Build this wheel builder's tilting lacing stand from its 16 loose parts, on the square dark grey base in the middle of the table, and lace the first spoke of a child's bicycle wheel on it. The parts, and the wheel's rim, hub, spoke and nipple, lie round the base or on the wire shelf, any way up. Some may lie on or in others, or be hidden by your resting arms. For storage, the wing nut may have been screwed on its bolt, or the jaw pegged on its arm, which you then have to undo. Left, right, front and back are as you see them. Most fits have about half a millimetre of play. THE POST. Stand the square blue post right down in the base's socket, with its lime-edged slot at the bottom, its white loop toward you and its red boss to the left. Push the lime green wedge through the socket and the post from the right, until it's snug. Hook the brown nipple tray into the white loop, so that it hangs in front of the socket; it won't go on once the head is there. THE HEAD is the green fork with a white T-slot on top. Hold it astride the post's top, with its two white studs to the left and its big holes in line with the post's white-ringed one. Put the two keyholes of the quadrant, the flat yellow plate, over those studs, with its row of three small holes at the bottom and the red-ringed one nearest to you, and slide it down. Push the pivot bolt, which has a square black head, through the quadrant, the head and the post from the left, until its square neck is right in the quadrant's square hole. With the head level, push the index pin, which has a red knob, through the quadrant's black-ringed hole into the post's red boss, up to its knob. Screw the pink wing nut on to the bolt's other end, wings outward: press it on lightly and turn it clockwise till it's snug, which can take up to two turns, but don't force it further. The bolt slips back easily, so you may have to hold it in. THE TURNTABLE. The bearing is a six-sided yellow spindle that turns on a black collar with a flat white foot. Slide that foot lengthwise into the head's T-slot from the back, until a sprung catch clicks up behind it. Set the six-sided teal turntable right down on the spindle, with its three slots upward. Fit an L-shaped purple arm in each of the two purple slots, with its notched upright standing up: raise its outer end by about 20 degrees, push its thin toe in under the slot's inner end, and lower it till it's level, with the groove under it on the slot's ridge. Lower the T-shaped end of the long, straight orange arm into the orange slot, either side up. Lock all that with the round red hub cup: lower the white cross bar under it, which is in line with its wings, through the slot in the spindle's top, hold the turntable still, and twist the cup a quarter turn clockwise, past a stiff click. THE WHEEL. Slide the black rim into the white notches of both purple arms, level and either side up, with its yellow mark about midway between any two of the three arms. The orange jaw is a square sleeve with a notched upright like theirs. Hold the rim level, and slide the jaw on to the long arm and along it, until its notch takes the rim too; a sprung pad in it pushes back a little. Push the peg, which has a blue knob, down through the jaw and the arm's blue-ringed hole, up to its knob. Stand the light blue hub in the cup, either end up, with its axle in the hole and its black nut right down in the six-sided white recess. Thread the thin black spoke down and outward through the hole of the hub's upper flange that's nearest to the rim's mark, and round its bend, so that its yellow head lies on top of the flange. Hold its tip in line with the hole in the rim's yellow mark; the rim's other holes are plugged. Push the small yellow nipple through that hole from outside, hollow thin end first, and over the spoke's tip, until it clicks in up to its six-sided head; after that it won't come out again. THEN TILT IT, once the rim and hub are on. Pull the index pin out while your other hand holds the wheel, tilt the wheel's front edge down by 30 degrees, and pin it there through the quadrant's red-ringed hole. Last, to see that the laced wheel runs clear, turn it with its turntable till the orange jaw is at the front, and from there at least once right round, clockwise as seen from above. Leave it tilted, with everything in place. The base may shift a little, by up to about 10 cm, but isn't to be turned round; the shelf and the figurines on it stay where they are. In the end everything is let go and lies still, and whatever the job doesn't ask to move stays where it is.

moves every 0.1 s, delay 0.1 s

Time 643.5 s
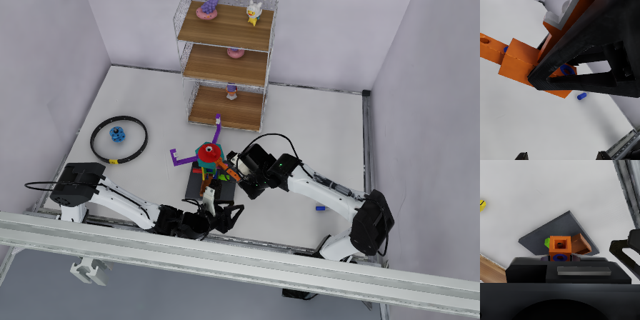C557 R504758395466588534433503425022 L500758379576527559563448442043

R500500502
hold
hold
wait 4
L491498509503503507486
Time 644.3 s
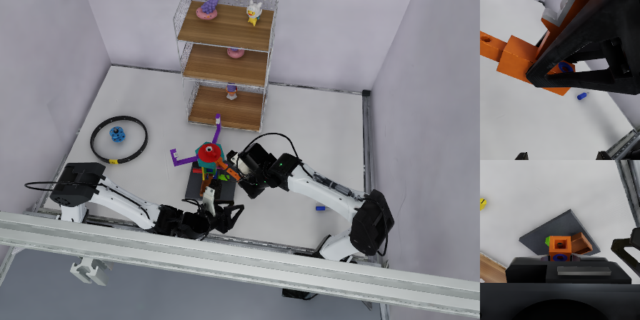C557 R504758396466588534433503425022 L500758379576527559563448442043

L482496518505505515487
L470495524508508522491
L462489530509509525500
L456490528509511526500
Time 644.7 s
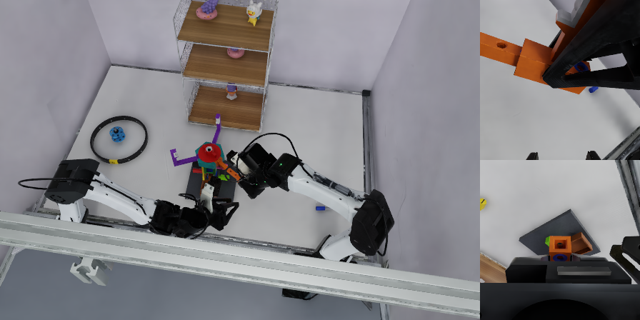C557 R504758396466588534433503425022 L494757384574535557567460437030

L454498524508512528500
L464506515506510524500
L462511512505510524500
L459513511504511524500
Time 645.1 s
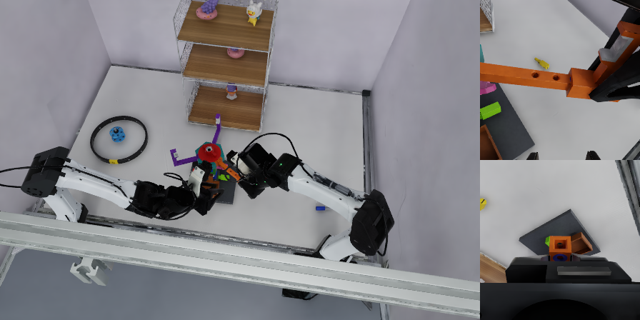C557 R504758396466588534433503425022 L485754390572544555568475431030

L460512511503509522500
L456507512503509520500
L455507509502510520500
L455511508502510520500
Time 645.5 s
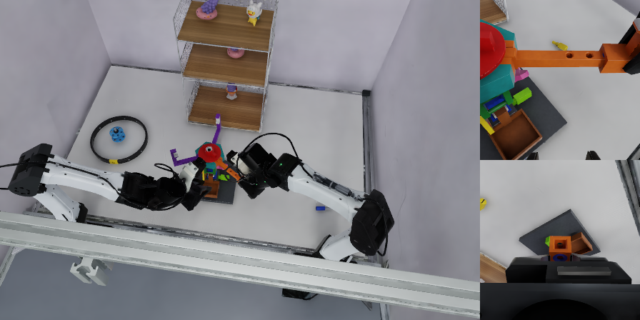C557 R504758396466588534433503425022 L474755393567554551566488426030

R501501500499502500490 L452512507501510521500
R502501501499503500490 L450513505500511521500
R503501502499504500490 L450515503499511520500
R499501498499510500490 L447515501499511520500
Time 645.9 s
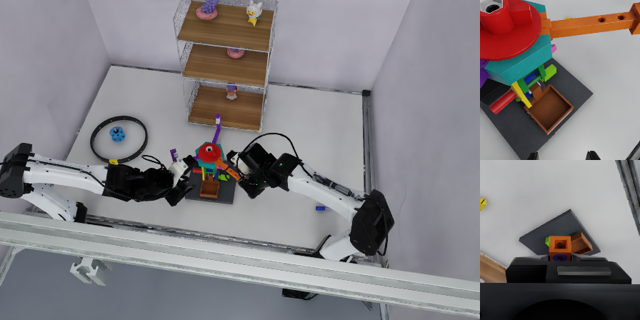C557 R504758396466588534433503426022 L460756396561565546560500420030

R496500495499515500490 L446516499498511520500
R493500492500518500490 L446517497498511520500
R493499492501520499490 L445518498497511520500
R494498493501521499490 L444519498496511521500
